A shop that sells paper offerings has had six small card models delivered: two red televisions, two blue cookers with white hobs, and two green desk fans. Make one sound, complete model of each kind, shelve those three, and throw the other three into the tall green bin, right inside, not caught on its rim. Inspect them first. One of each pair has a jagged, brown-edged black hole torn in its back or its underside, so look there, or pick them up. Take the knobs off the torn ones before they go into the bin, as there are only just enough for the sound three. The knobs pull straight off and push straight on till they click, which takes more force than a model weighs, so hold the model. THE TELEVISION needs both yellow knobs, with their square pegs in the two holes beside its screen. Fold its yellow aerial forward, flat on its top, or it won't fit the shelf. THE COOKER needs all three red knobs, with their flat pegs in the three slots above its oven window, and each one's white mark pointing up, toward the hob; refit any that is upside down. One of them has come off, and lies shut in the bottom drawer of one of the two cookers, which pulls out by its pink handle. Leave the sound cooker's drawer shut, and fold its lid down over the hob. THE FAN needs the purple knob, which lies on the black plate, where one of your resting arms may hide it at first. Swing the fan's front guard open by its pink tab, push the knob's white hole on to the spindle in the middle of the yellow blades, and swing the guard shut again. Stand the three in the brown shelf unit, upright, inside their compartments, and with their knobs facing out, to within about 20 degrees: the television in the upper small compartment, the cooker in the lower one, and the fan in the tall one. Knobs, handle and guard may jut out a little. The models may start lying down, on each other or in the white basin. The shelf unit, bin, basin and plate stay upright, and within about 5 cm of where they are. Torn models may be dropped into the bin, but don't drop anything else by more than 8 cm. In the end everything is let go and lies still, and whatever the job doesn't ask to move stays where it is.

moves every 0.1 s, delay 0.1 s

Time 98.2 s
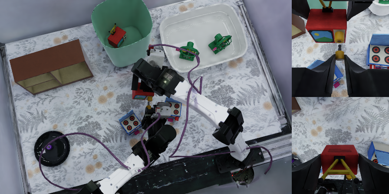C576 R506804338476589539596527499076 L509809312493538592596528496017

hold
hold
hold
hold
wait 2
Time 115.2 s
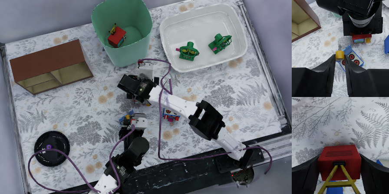C576 R505841339502591542600501492077 L488800301494538592596528494017

R500498500
R501498501
R501498501
R501498501
R501498501
R501499501
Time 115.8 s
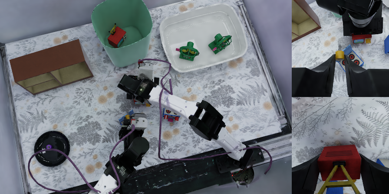C576 R505841338502591541600502492077 L488800301494538592596528494017

R501499501
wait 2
R500493501 L503500500500499492490
R500485501 L506501501500498484490
R500478501 L509501501500498476490
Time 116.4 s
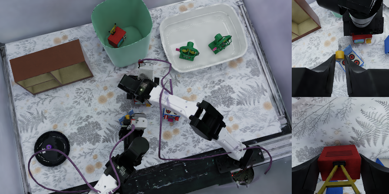C576 R506841338502591541600501492077 L488800302494538592596527495017

R498470503 L513501501500499471490
R491458504502500507490 L516500500501500470490
R487450503501500512490 L517500499501500471490
R485447502500501516490 L516502498501501473490
